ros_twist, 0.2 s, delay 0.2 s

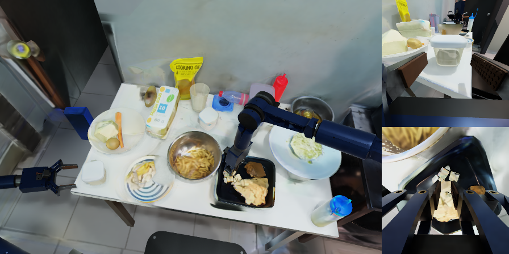R 433 -96 66, 0 0 -100, 82 -58 0, 19. L 320 497 49, 34 -92 -20, -94 -35 -1, 73. Camera 17 -1 931, 56 9 -82, 16 -99 0

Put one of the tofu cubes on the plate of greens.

right_twist: {linear: {x: 0.068, y: -0.141, z: 0.096}, angular: {x: 0.08, y: 0.17, z: -1.34}}
right_gripper: {position: 0.018}
left_twist: {linear: {x: 0.000, y: 0.000, z: 0.000}, angular: {x: 0.00, y: 0.00, z: 0.00}}
left_gripper: {position: 0.075}
